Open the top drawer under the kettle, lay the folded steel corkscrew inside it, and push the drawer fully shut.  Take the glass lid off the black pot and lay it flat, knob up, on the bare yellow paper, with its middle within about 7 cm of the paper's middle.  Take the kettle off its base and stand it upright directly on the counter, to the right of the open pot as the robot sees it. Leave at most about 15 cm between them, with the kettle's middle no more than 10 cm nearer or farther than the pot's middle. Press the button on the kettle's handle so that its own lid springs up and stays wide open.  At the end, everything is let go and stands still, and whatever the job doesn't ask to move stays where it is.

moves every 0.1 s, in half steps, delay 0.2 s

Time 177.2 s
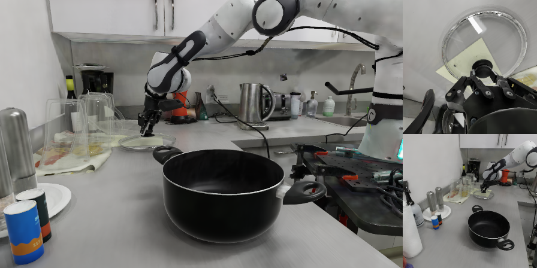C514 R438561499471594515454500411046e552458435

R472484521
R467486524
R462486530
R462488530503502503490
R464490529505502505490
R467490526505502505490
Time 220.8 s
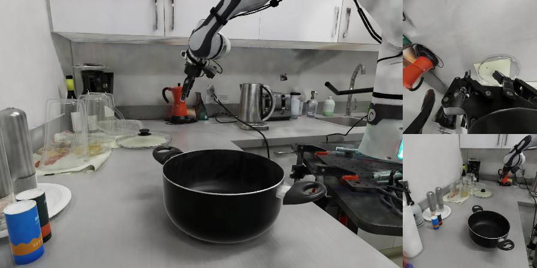C514 R479526525469592524483520403071e577416442

R573462495503482493500
R575462497502482491500
R578460498504480491500
R585458503505478488500
R569466496504482491500
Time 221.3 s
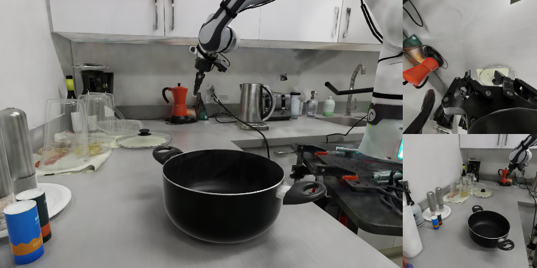C514 R492521530473593524494524403071e584410442

R572466499504482491500
R577466502504480489500
R586466508503476487500
R569470504504482489500
R572470508503480487500
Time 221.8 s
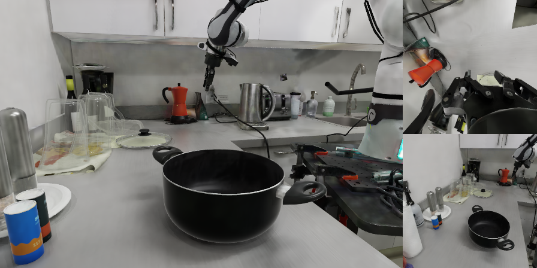C514 R505516536477594525506527404071e590406441

R574472509503478485500
R582472516504476483500
R566474509503482487500
R567476513503480485500
R569478514502478481500
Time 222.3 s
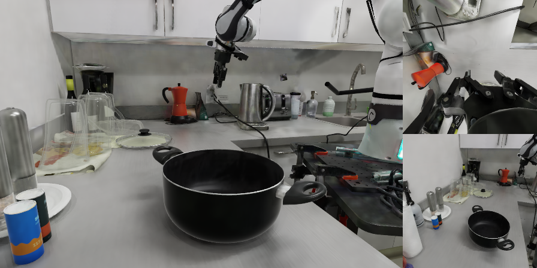C514 R518512542484596524519527406071e595404441

R577478523501474479500
R556480518501480485500
R555480524502480483500
R558480529501478479500
R561482533501476477500
